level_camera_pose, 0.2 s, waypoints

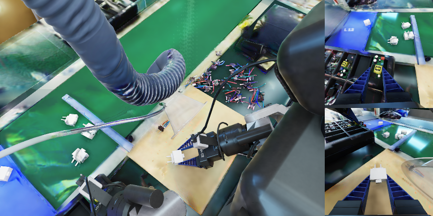R 59 791 280, -86 50 -11, -12 0 99, 44. L -192 729 132, -66 69 30, 48 8 88, 37. Camera 844, 0 86 52, 100 0 0
R515698320414550489488500599044 L452682283434569530548508588037

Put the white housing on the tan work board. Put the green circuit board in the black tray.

R507700317414550491489500599000 L455687279434570527545508589000
